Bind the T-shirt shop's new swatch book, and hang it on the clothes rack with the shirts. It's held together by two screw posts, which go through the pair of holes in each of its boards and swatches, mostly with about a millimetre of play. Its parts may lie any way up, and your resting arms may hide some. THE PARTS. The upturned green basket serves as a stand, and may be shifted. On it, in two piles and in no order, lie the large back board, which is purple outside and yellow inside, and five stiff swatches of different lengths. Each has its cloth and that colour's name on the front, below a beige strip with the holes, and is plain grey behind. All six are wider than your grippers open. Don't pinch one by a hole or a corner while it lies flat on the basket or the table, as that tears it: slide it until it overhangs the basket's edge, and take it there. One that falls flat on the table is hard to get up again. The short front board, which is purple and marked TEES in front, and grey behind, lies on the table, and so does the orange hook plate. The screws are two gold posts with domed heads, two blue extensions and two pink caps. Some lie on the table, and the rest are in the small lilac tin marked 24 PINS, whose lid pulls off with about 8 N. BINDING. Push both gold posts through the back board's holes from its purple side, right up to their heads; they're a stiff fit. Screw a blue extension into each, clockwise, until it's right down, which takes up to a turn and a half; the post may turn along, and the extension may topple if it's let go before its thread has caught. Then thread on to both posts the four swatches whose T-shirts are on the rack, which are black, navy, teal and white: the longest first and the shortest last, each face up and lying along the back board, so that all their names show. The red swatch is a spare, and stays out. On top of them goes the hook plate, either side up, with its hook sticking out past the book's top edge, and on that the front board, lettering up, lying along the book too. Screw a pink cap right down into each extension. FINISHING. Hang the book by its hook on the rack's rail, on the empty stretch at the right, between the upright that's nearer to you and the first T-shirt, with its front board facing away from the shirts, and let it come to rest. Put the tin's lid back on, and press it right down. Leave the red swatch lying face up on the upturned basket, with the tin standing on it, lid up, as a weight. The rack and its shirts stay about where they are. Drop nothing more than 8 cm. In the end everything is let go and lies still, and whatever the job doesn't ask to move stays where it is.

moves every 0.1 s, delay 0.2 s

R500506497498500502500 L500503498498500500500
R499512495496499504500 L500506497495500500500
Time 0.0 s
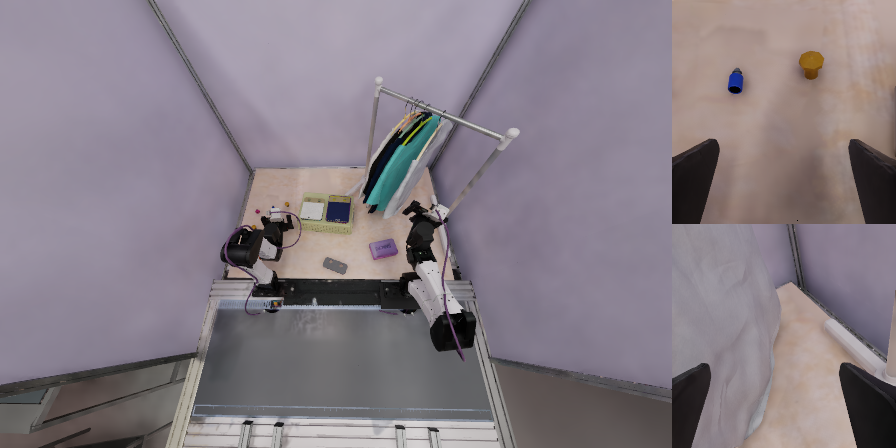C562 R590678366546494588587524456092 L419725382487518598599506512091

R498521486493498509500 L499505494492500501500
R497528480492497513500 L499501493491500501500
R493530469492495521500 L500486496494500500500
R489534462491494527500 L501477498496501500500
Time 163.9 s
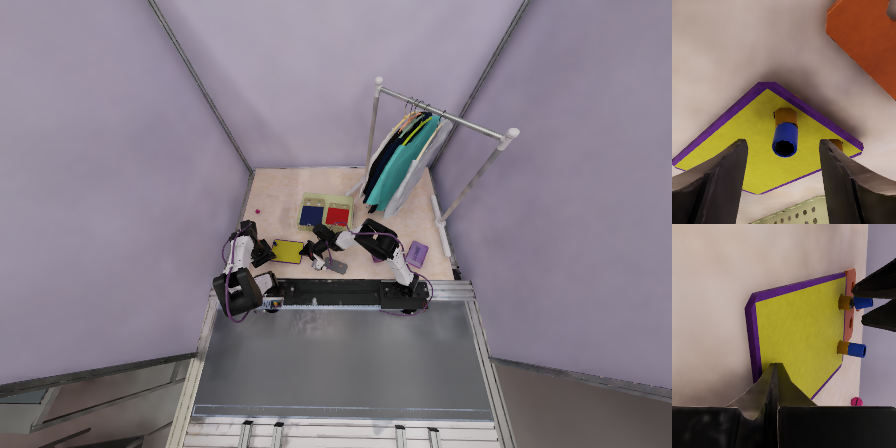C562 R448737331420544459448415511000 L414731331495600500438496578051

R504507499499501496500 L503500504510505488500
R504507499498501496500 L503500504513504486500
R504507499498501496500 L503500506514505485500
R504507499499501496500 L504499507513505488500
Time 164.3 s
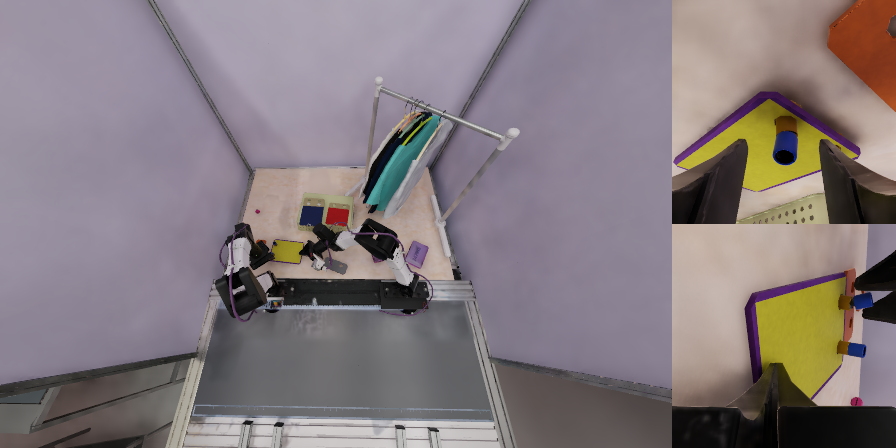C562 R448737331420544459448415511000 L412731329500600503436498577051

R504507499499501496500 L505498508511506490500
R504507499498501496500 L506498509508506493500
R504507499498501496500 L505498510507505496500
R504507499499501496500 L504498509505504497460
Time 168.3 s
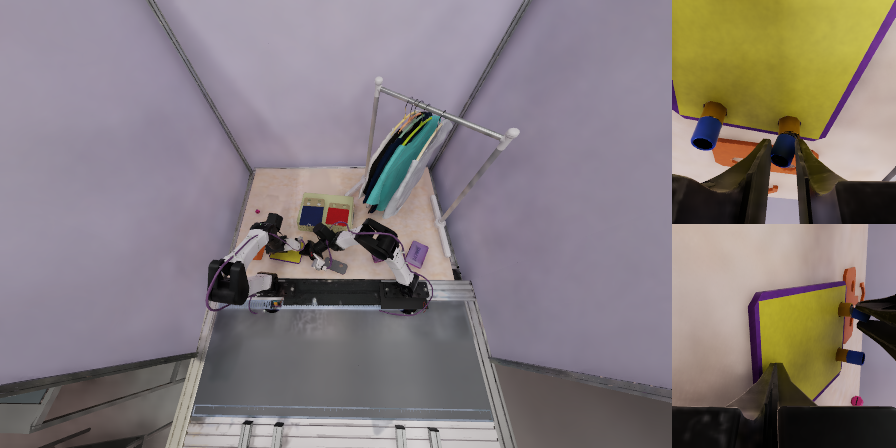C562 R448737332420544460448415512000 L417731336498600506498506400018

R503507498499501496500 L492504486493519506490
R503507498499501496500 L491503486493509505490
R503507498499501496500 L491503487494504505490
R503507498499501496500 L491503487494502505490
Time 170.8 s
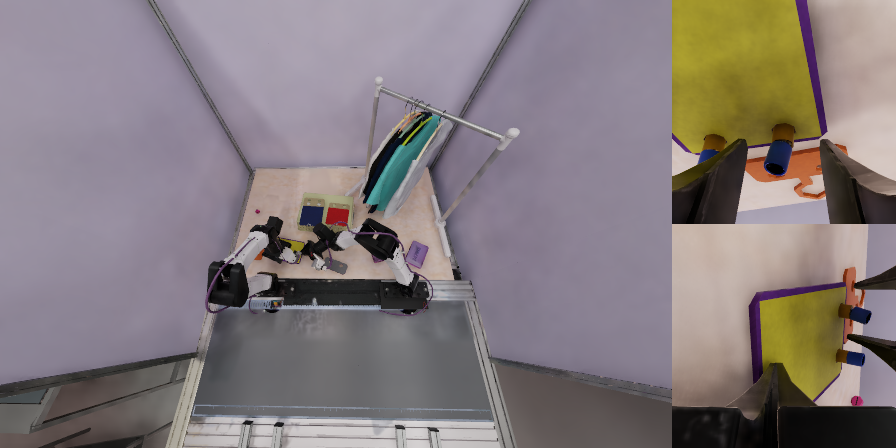C562 R448737332420544460448415512000 L417733334496600500461498408052

R503507498499501496500 L497495501
R503507498499501496500 L497495503
R503507498499501496500 L496495504
R503507498499501496500 L496495506
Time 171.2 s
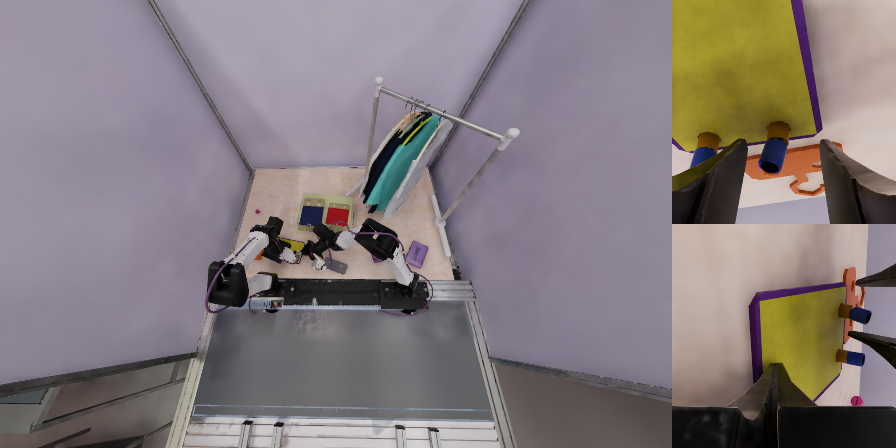C562 R448737332420544460448415512000 L416733333494600499463497407052

R503507498499501496500 L495495506
R503507498499501496500 L496496507
R503507498499501496500 L497496507
R503507498499501496500 L499496507
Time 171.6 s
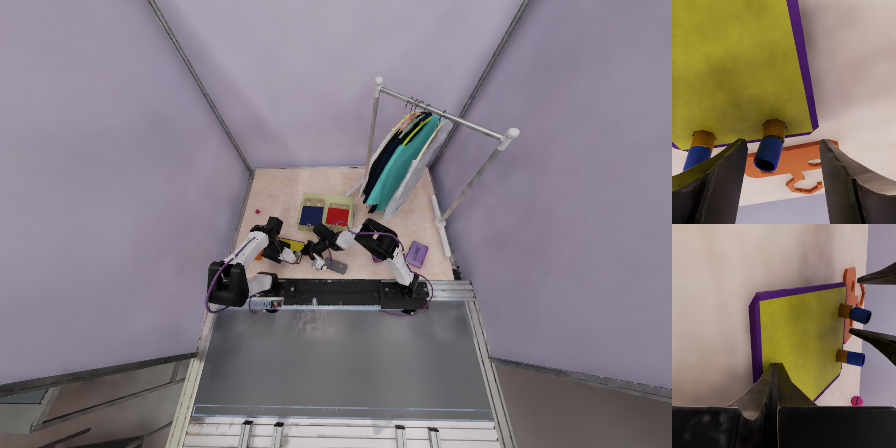C562 R448737332420544460448415512000 L415733333493600499464496407052

R503507498499501496500 L499495507
R503507498499501496500 L499495507
R503507498499501496500 L499496507
R503507498499501496500 L500496506
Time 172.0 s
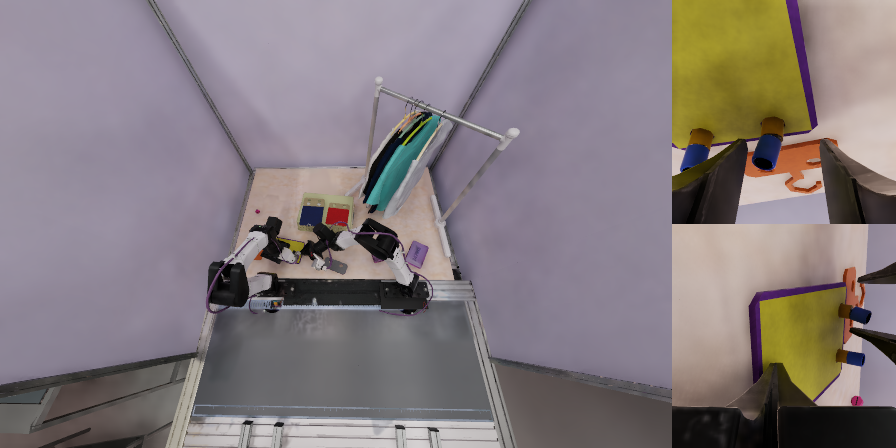C562 R448737332420544460448415512000 L415732333493600499464496407052

R503507498499501496500 L500498504
R503507498499501496500 L500499502
R503507498499501496500
R503507498499501496500
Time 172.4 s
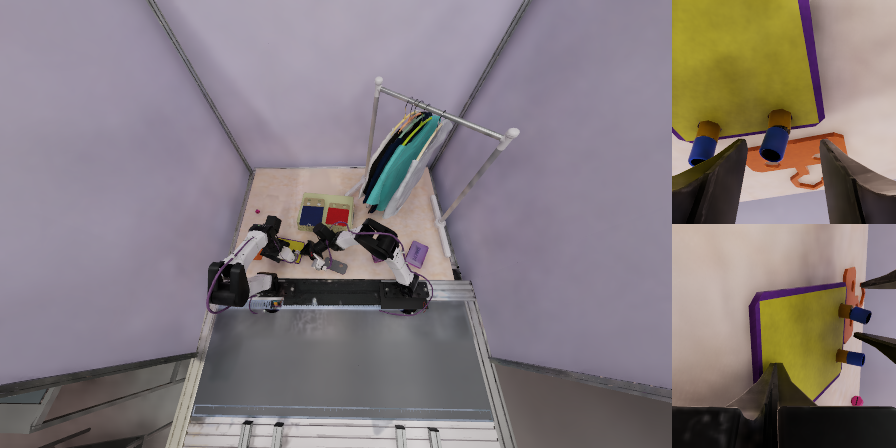C562 R448737332420544460448415512000 L414732334494600500463498407052

R503507498499501496500
R503507498499501496500
R503507498499501496500 L502500502502486499500
R503507498499501496500 L503501503504472499500
R503507498499501496500 L503501504505452498500
R503507498499501496500 L504502505505439498500
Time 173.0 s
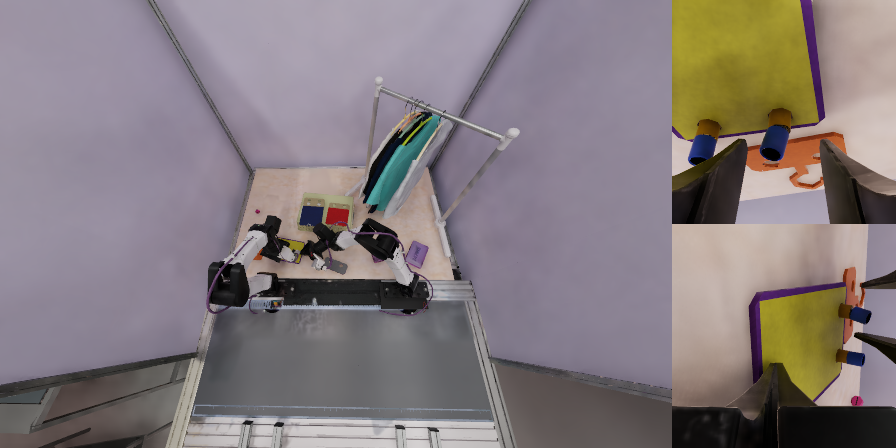C562 R448737332420544460448415512000 L414731334494600500467498406052

R503507498499501496500 L504502505506427498500
R503507498499501496500 L503501505506420498500
R503507498499501496500 L502501503507415499500
R503507498499501496500 L501501503507412499500
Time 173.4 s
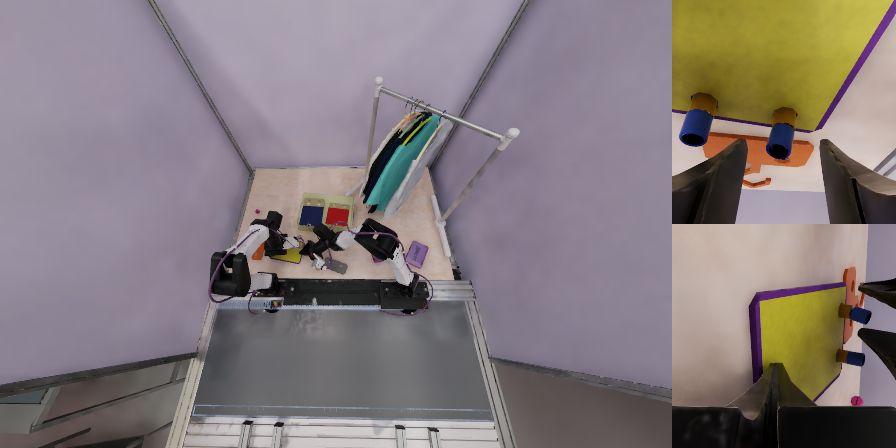C562 R448737332420544460448415512000 L414731336493600499519501402052

R503507498499501496500 L502502503507412499500
R503507498499501496500 L502502503507412499500
R503507498499501496500 L502502504508412499500
R503507498499501496500 L502501504508412499500
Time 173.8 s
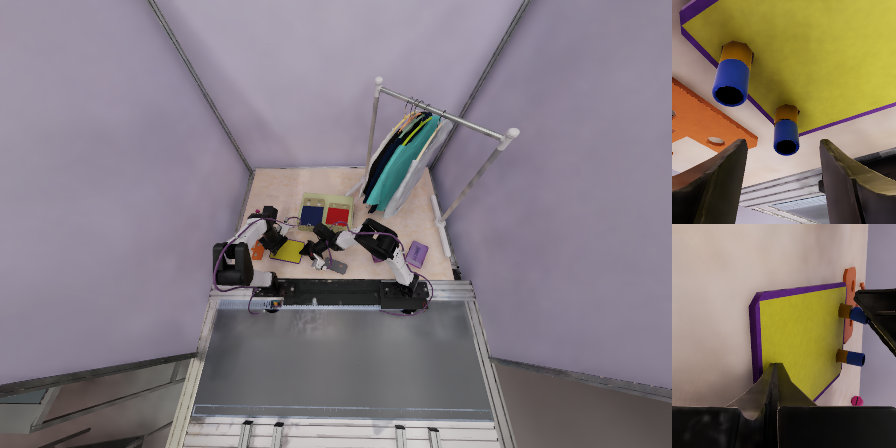C562 R448737332420544460448415512000 L413731335494600498584504446052

R503507498499501496500 L502501504508412499500
R503507498499501496500 L502501505507413499500
R503507498499501496500 L502501505507416499500
R503507498499501496500 L503500503507420499500
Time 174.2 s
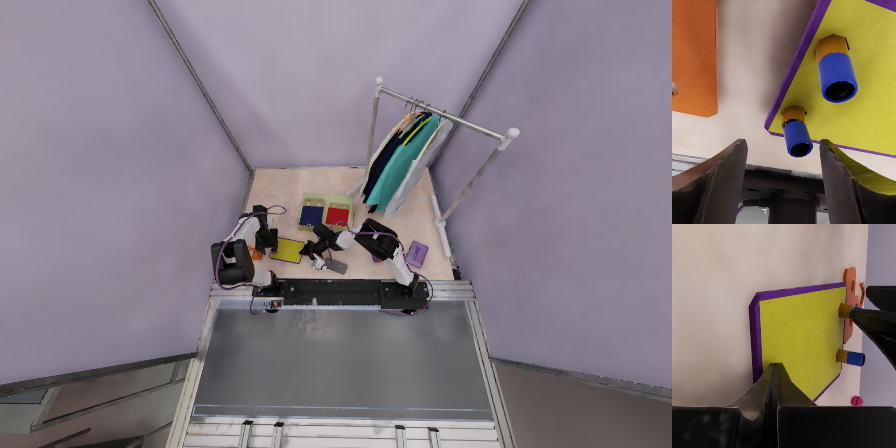C562 R448737332420544460448415512000 L412731334494600497596506527052

R503507498499501496500 L503500502507433500500
R503507498499501496500 L504502499506444499500
R503507498499501496500 L505504496503463499500
R503508498499501496500 L505506495501477498500
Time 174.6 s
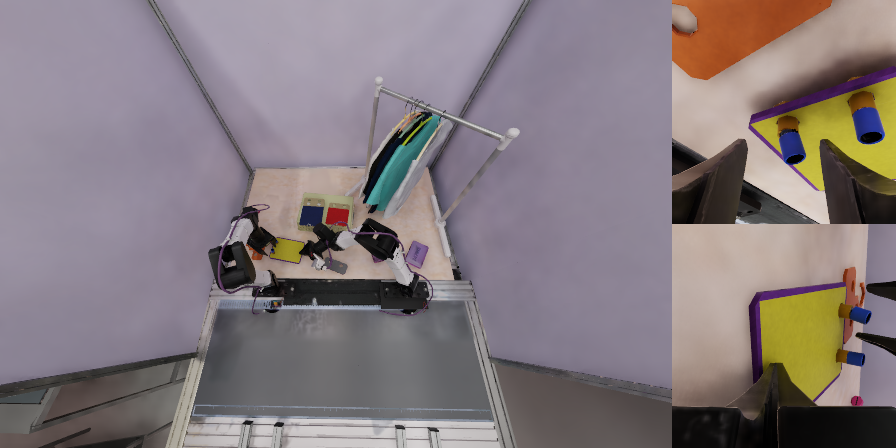C562 R448737332420544460448415512000 L411730336494600500555503584052

R503507498499501496500 L505505496500488499460
R503507498499501496500 L505506495500493499460
R503507498499501496500 L505506495500495499460
R503507498499501496500 L504506494499497499484
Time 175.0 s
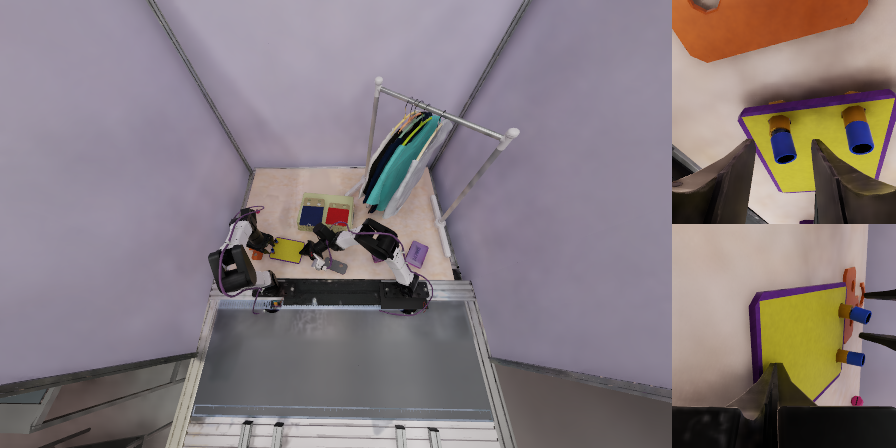C562 R448737332420544460448415512000 L411730337494600501535501594028

R503507498499501496500 L504506494499498499485
R503507498499501496500 L504505495498499499485
R503507498499501496500 L504505494498486498490
R503507498499501496500 L504505493498474497490
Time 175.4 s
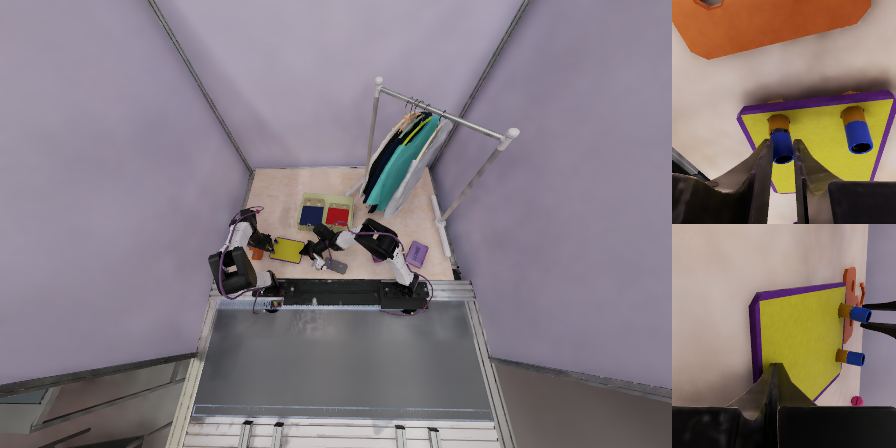C562 R448737332420544460448415512000 L411730337493600502531500595016

R503507498499501496500 L504505492499456497490
R503507498499501496500 L504504492500443497490
R503507498499501496500 L505504492501437497490
R503507498499501496500 L505504493502435496490
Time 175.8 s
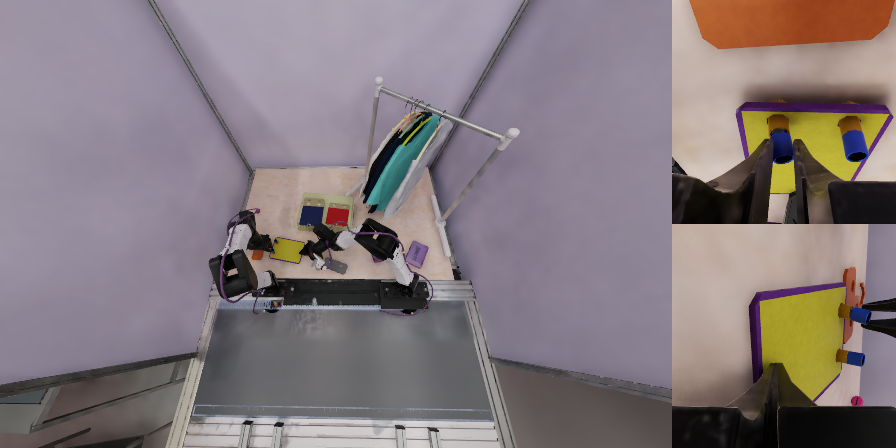C562 R448737332420544460448415512000 L411730336492600502506498600016

R503507498499501496500 L506504495502446496490
R503507498499501496500 L506504496501456496490
R503507498499501496500 L505504498500472496490
R503507498499501496500 L505504499499484496490
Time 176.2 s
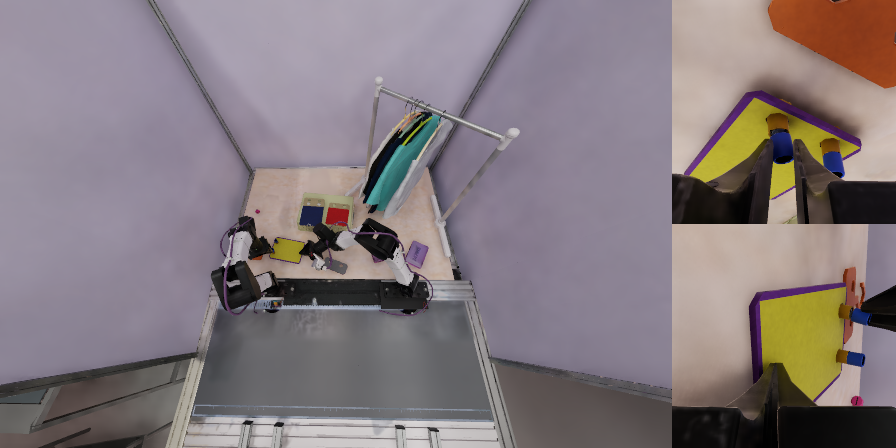C562 R448737332420544460448415512000 L411730334491600502451494587016

R503507498499501496500 L505504499499493497490
R503507498499501496500 L505504499498498498490
R503507498499501496500 L505504499
R503507498499501496500 L505504499
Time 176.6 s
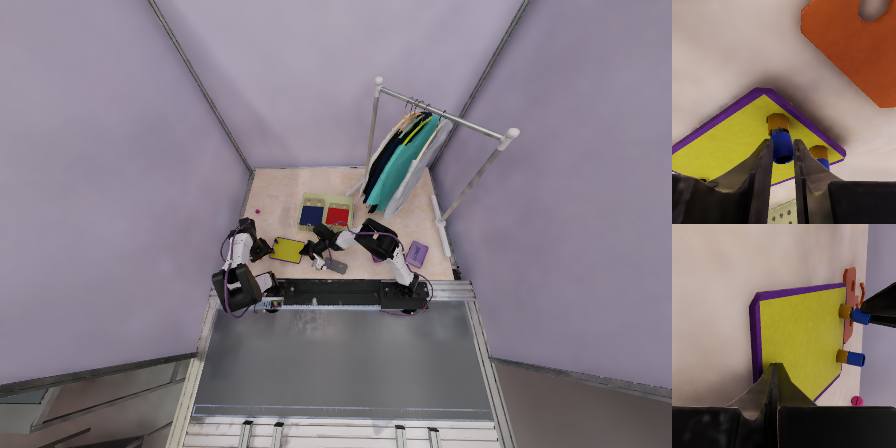C562 R448737332420544460448415512000 L411730334493600501435494576016

R503508498499501496500 L505504499
R503507498499501496500 L504504499
R503507498499501496500 L504504499499502498490
R503507498499501496500 L504504499499502498490
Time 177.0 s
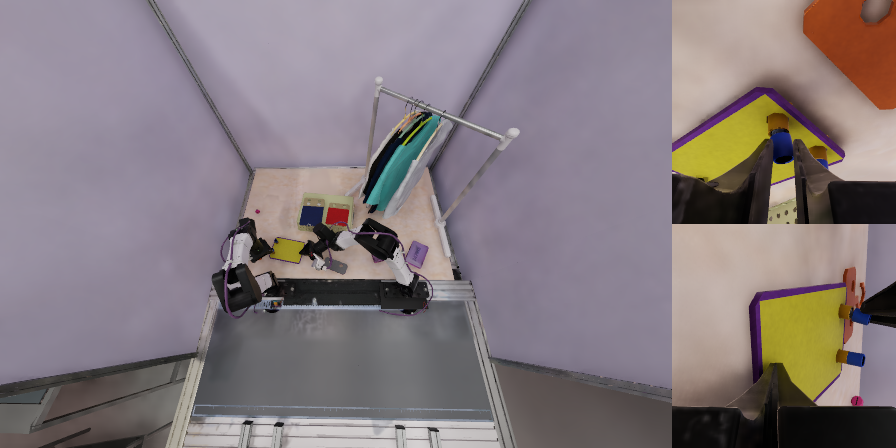C562 R448737332420544460448415512000 L411730334493600501434494575016

R503507498499501496500 L505504499499502498490
R503507498499501496500 L505504499499502498490
R503507498499501496500 L504504499499502498490
R503507498499501496500 L504503500499502498515
R503507498499501496500 L503501500499502498515
R503507498499501496500 L503501500499502498528
R503507498499501496500 L500499502499502499516
R503507498499501496500 L500499502499503500510
R503507498499501496500 L500499502
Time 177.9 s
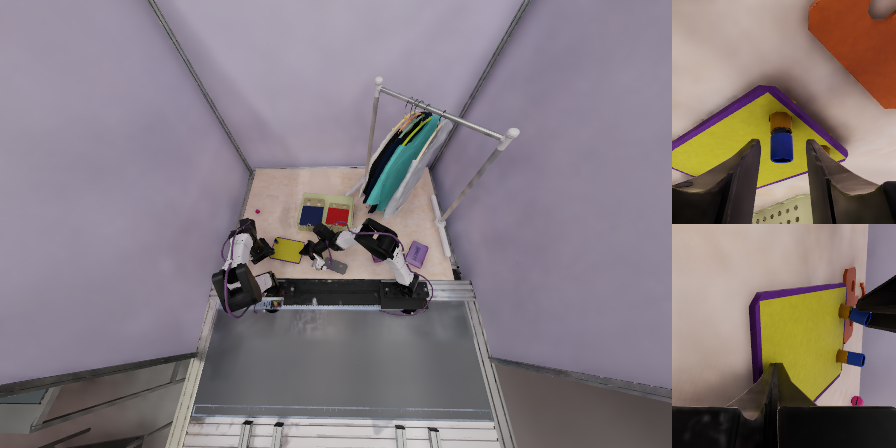C562 R448737332420544460448415512000 L412731334495600501434495575038

R503507498499501496500 L500498502
R503507498499501496500 L499498502
R503507498499501496500 L499499504500511501500
R503507498499501496500 L499501506501519501500
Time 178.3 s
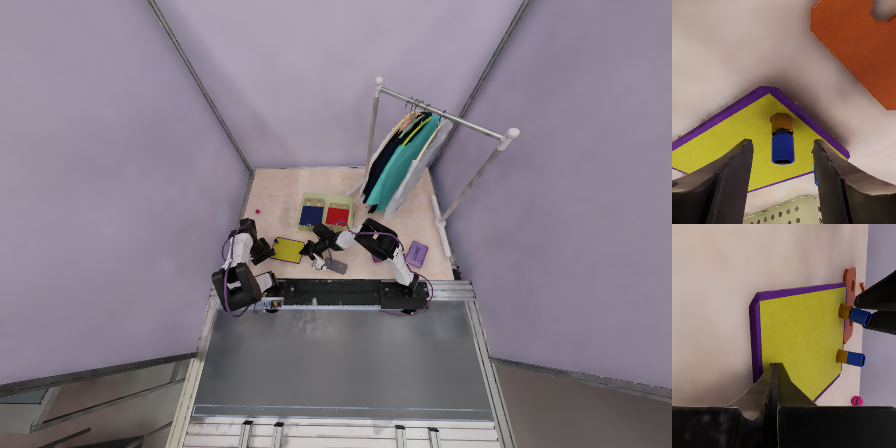C562 R448737332420544460448415512000 L412731334495600501434496575044

R503507498499501496500 L498501507500533502500
R503507498499501496500 L498501508500543502500
R503507498499501496500 L497499508500541502500
R503507498499501496500 L496496510501536502500
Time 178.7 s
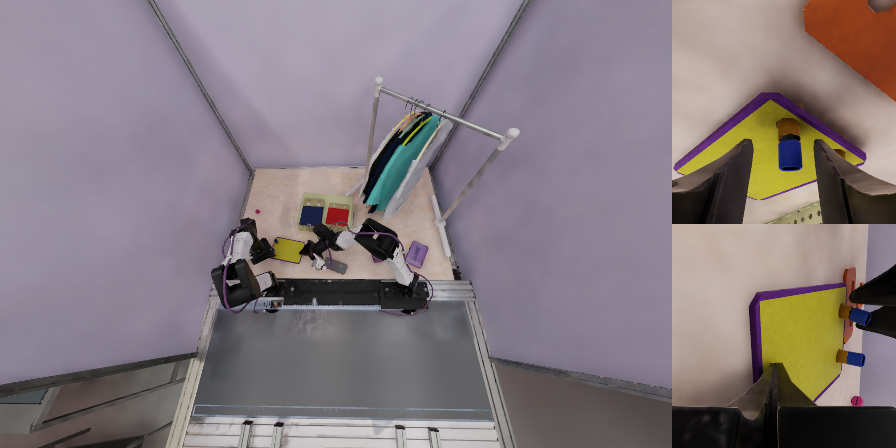C562 R448737332420544460448415512000 L413733333496600498449499586044

R503507498499501496500 L495494510502524502500
R503507498499501496500 L496494510503515502500
R503507498499501496500 L496494509503508502500
R503507498499501496500 L496494509503505502500
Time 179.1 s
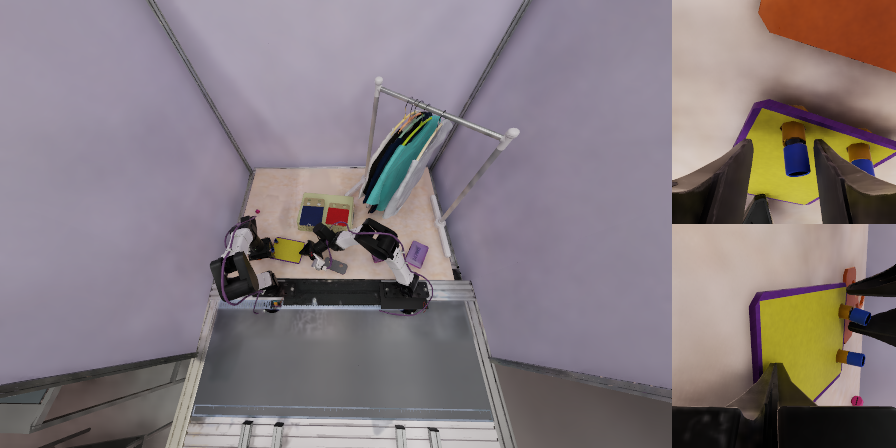C562 R448737332420544460448415512000 L413734333496600497477502597044

R503507498499501496500 L496494509503503502500
R503507498499501496500 L495494509503502502500
R503507498499501496500 L496495508503501501500
R503507498499501496500 L497497505
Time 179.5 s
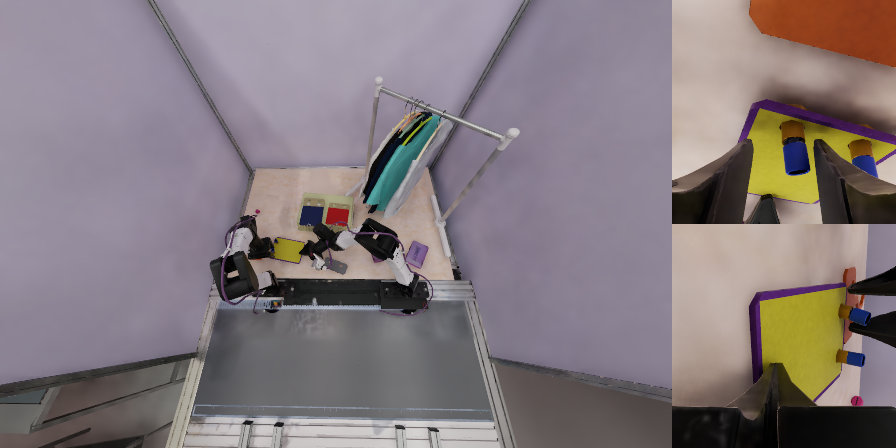C562 R448737332420544460448415512000 L413733334496600498481501598044

R503507498499501496500 L499499502
R503507498499501496500
R503507498499501496500
R503507498499501496500
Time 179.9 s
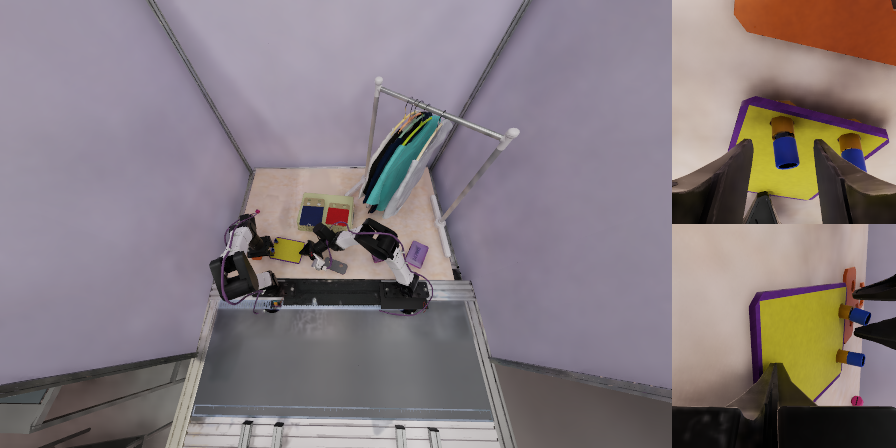C562 R448737332420544460448415512000 L412732335495600500483499599044

R503507498499501496500
R503507498499501496500 L499500498498499502500
R503507498499501496500 L499500496496498505500
R503507498499501496500 L499499495492497509494
R503507498499501496500 L500498495489497513494
R503507498499501496500 L500498496487496515494
R503507498499501496500 L499498496488496516500
R503507498499501496500 L497498496490495514500
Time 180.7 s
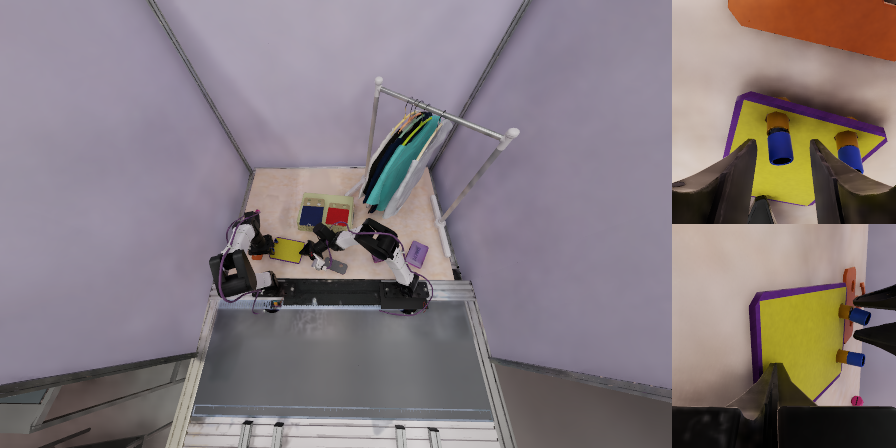C562 R448737332420544460448415512000 L413732336489599496484503599038

R503507498499501496500 L495498495492496511500
R503507498499501496500 L494498493494496508500
R503507498499501496500 L494499491496497506500
R503507498499501496500 L496499491496497505463
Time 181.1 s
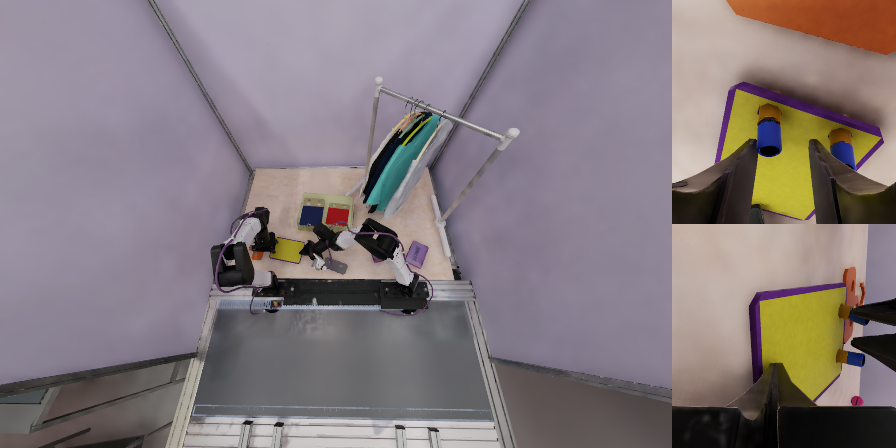C562 R448737332420544460448415512000 L414731338479597489483508598037

R503507498499501496500 L496499491497498504463
R503507498498501496500 L497500493498498503477
R503507498498501496500 L496500497499498503485
R503507498498501496500 L496500497499499503485
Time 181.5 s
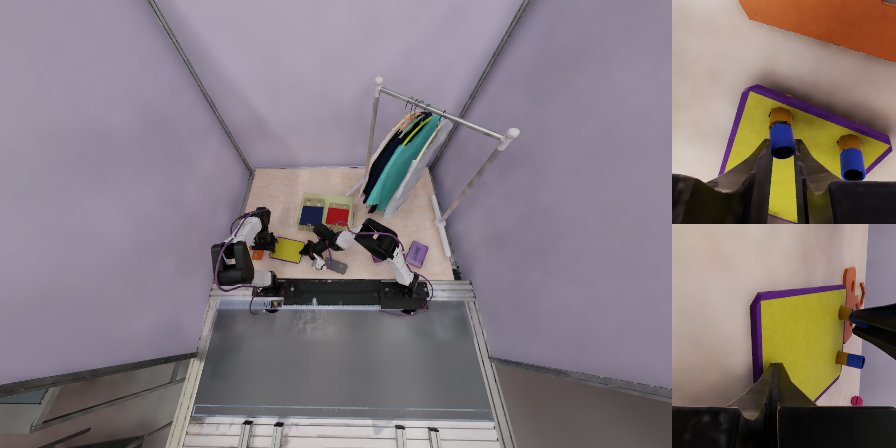C562 R448737332420544460448415511000 L414731337477596486482510598016

R503507498499501496500 L496500497499500503485
R503507498499501496500 L497499497
R503507498498501496500 L497498497
R503507498498501496500 L498498499502501498490
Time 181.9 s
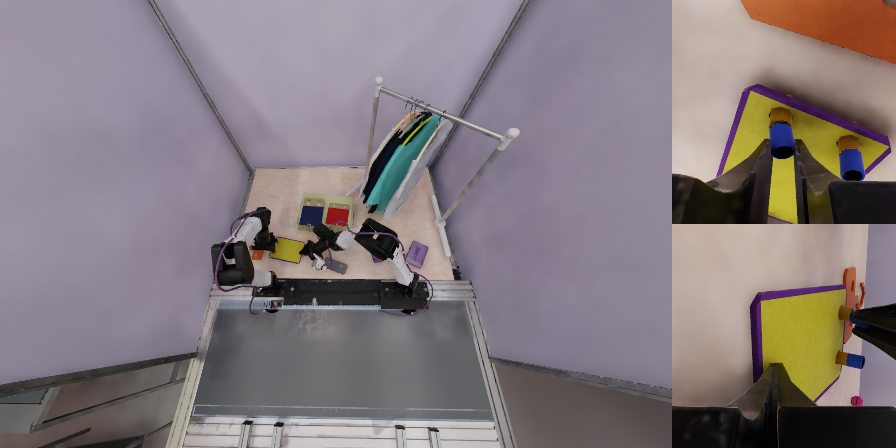C562 R448737332420544460448415511000 L414731336476596486480510598016

R503507498499501496500 L498499501506502494490
R503507498499501496500 L499498500508503490490
R503507498498501496500 L499499499510503488490
R503507498498501496500 L499500499510503488490
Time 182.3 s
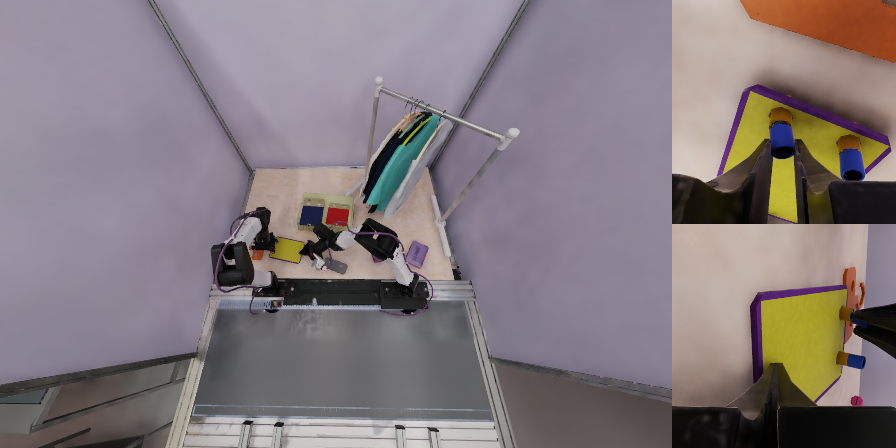C562 R448737332420544460448415511000 L414731336478597487481509598016

R503508497498501496500 L499501498510503488490
R503507498498501496500 L499502498508503490490
R503507498498501496500 L499502499507503491490
R503507498498501496500 L501502502506504494490
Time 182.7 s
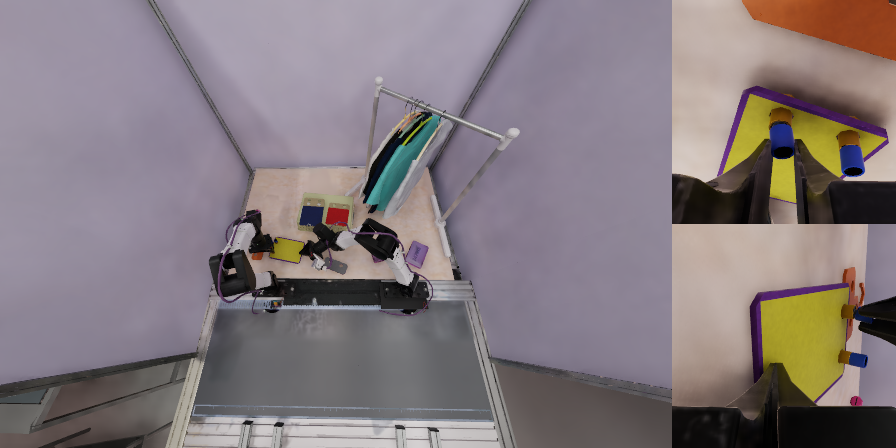C562 R448737332420544460448415511000 L413730335489599494480503598016

R503507498498501496500 L502502502505504496490
R503507498498501496500 L502502503504503497490
R503507498499501496500 L502501503504502497490
R503507498498501496500 L502501503504502497490
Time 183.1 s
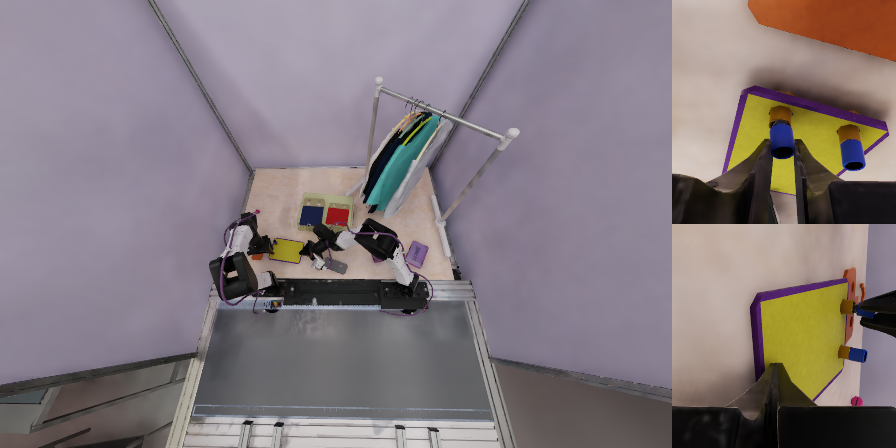C562 R448737332420544460448415511000 L413730334493600496481502598016

R503507499499501496500 L502501503503502498490
R503507498499501496500 L502500503503501498490
R503507498498501496500 L502500503
R503507498499501497500 L502501503
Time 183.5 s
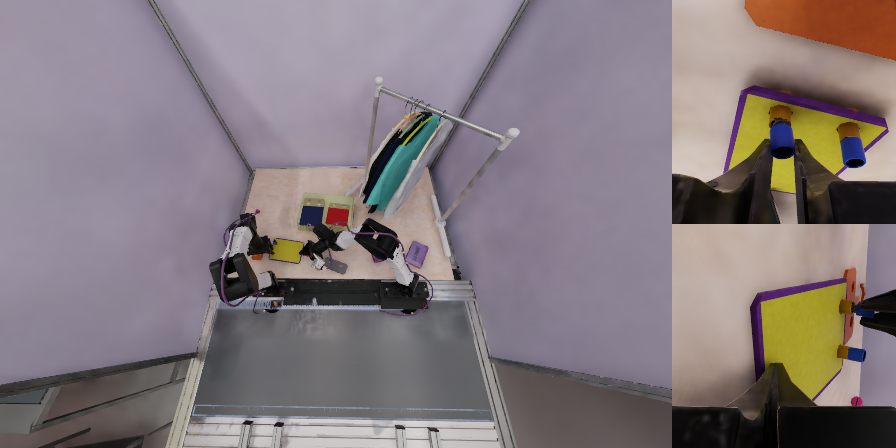C562 R448737332420544460448415511000 L413730334494600498482501598016

R503507499499501497500 L502501503
R503507498498501496500 L502500502
R503507498499501497500 L502500502
R503507498499501497500 L502500501
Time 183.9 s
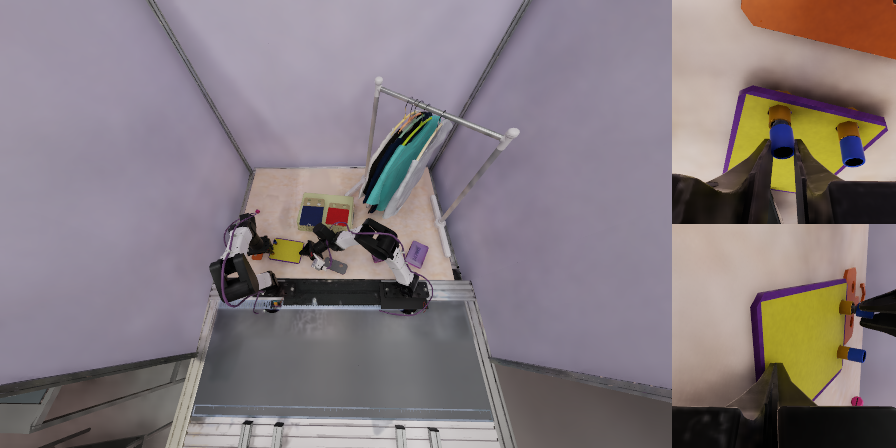C562 R448737332420544460448415511000 L413730334494600499483500598016

R503507498499501496500 L501500503502500501490
R503507498499501496500 L500500504504500502490
R503507498499501497500 L501500503506500504490
R503507498498501496500 L501500502508500505490
R503507498498501496500 L501500501507507506490
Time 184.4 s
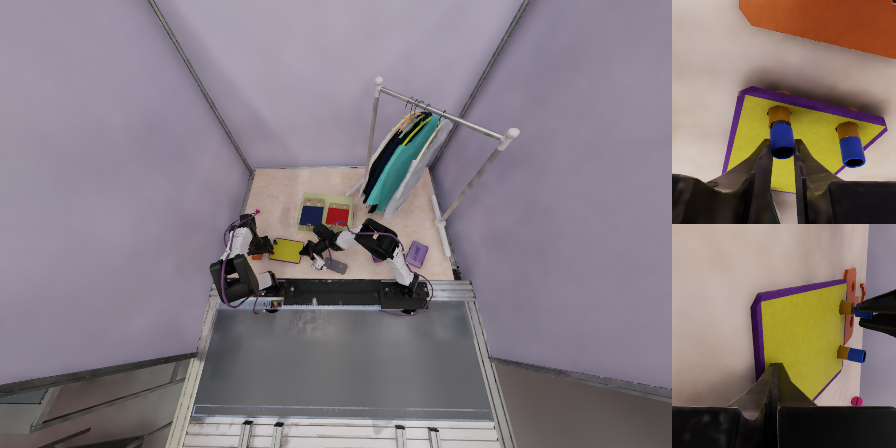C562 R448737332420544460448415511000 L413731334494600501483498598016

R503507498499501496500 L501501500505514506490
R503507498499501497500 L501501500501530504490
R503507499498501497500 L501502499498544503490
R503507499499501496500 L501502499496556502490
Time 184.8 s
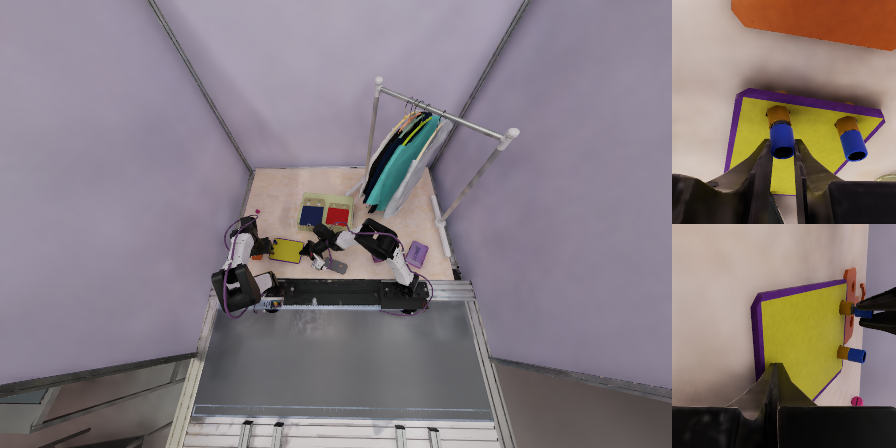C562 R448737332420544460448415511000 L413731334490599509489490599016

R503507498499501496500 L501501499495562501490
R503507498499501497500 L501502500494565501490
R503507498498501497500 L501501500495567501490
R503507498498501496500 L501501499494568501490
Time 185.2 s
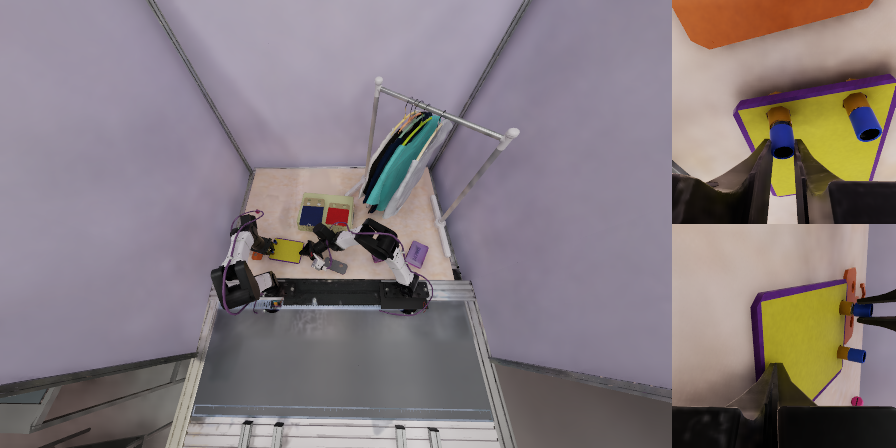C562 R448737332420544460448415511000 L413731334494599512536491593016

R503507498499501496500 L501501498494569502490
R503507498499501496500 L501501498494569502490
R503507498498501497500 L501501498494569501490
R503507499498501497500 L500501497494568501490
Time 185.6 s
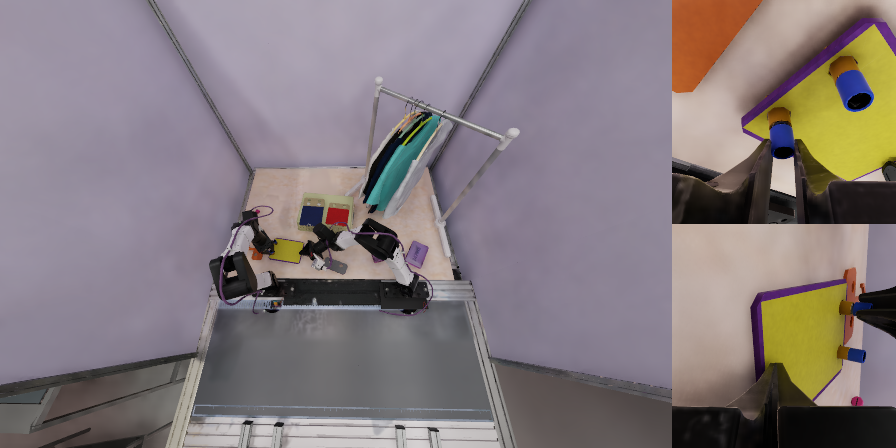C562 R448737332420544460448415511000 L413731334500599510583494556016

R503507498499501496500 L500501498493568500490
R503507498499501496500 L500501498493568501490
R503507498499501497500 L500501498493569501490
R503507499499501497500 L500501498493569501490
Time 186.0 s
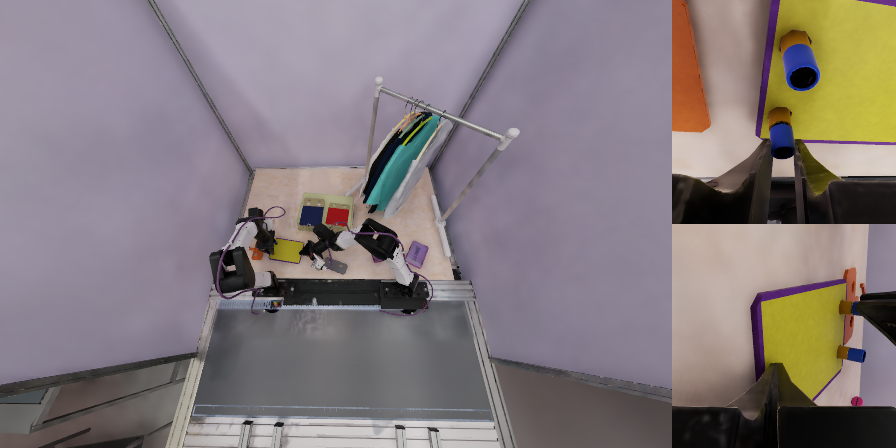C562 R448737332420544460448415511000 L413731334504600505600496496016

R503507498499501496500 L499501498493568501490
R503507498498501496500 L499501499493568501490
R503507498499501497500 L499501499493568501490
R503507498499501497500 L499501499493568501490
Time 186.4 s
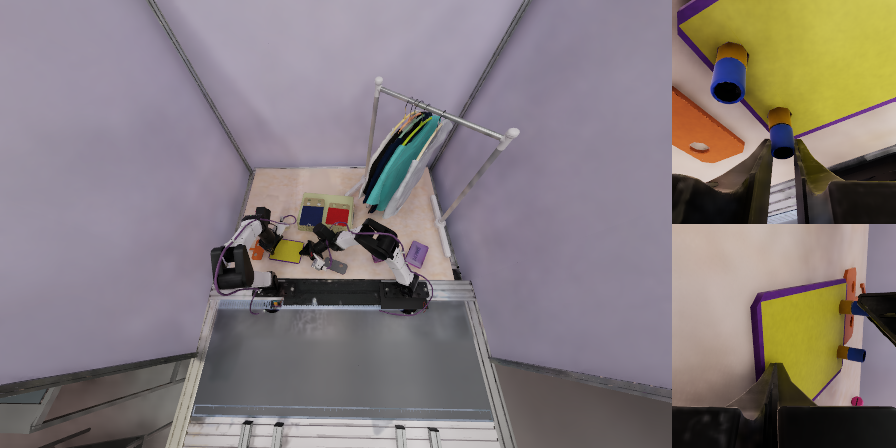C562 R448737332420544460448415511000 L414731334505600499578496438016

R503507499499501497500 L499501499493568502490
R503507498499501496500 L499501498493566502490
R503507498498501496500 L499501498494565502490
R503507498498501497500 L499501498495556501490
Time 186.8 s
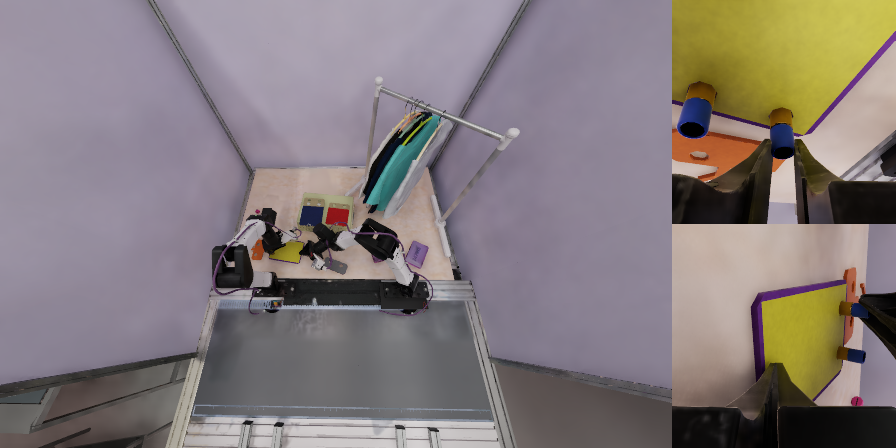C562 R448737332420544460448415511000 L414731334502600492528492404016

R503507498499501497500 L500502498496549501490
R503507498499501497500 L500502498496534501490
R503507498498501496500 L501502498497522501490
R503507498499501496500 L501502499497513501490
